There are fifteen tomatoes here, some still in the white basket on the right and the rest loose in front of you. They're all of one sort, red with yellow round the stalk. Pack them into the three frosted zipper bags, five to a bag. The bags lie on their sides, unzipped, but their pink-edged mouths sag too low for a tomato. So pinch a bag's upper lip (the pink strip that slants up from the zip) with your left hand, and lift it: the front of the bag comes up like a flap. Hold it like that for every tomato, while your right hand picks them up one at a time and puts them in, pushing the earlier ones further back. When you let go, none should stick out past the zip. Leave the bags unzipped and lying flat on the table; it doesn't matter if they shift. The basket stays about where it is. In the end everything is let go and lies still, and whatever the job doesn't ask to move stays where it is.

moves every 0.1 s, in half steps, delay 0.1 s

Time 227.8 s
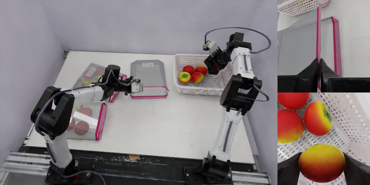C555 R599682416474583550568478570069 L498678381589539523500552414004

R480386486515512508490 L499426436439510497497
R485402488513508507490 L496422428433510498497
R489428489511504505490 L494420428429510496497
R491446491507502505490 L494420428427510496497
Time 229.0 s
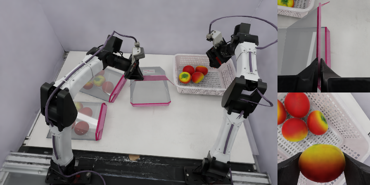C555 R596665414474578558573477564069 L500653377589546496502488401004

R502510502 L492474463467510492497
R504508502 L493468471469508491497
R504510502 L493466475471508491497
R504510502 L493462477471508491497
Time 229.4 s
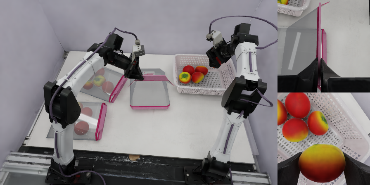C555 R595665414474578558573477564069 L500652376588546491502479402004

R502510502 L493464473477508491497
R502508502 L492470469479508490497
R502508502 L492474465481508490497
R502508502 L492476465483508490497
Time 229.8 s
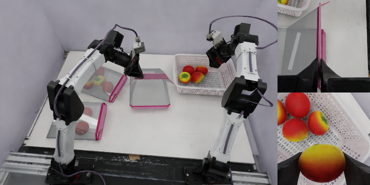C555 R595665414474578558573477564069 L500651378588546490502475403004

R502508502 L492476465483508490497
R500508502 L492476467483508490497
R500508502 L494476466483508490497
R500508502 L499478470487508491497
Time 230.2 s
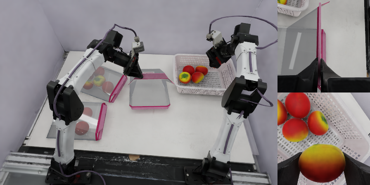C555 R595665414474578558573477564069 L499650377588546489502474403004

R502508502 L503480473489508493497
R502508502 L504484479493506495497
R502508502 L503488488498504496497
R500504502 L504496496
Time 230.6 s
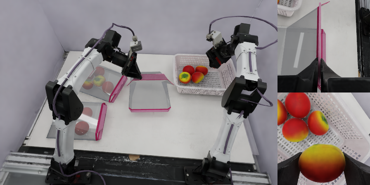C555 R595666414474578557573477564069 L498648374589543484499467406004

L504498500
L504498500
L504498500
L504498500
L504498500
L504498500
L504498500
L504498500
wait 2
R494496479502504502490
R487490455504508504490
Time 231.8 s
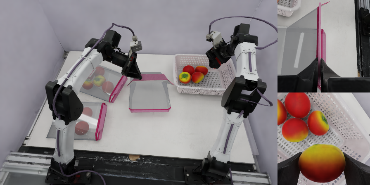C555 R596666414474578557573477564069 L498648374589542484499467406004

R480484428505510506490
R474452416513514507490
R477426422523516503490
R484432449523514503490
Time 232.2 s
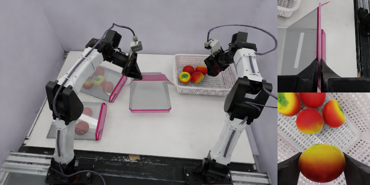C555 R592672404473580553575483564069 L498648374589542483498467406004

R482450448521516506490
R480470444517518508490
R469488419510520513490
R475476436511516511490
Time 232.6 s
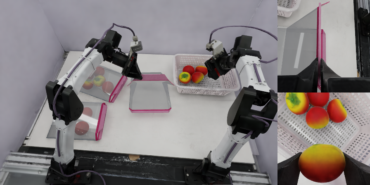C555 R588665393475575561579479558069 L498648374589542483498467406004

R469466443515516508490
R461472444517518508490
R449490427514520513490
R459490440509518511490
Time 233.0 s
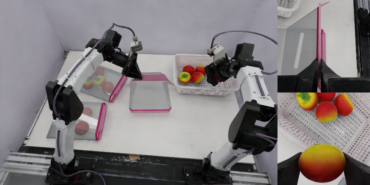C555 R584662383477572566584480551069 L498648374589542483498467406004

R454486449513518509490
R450492453513520507490
R439508439509524509490
R452504451507522507490
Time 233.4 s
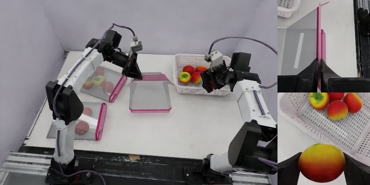C555 R576661374477568570587481546069 L498648374589542483498467406004

R455500459511524509490
R454506463511526509490
R438520453509528511490
R452514463509524509490
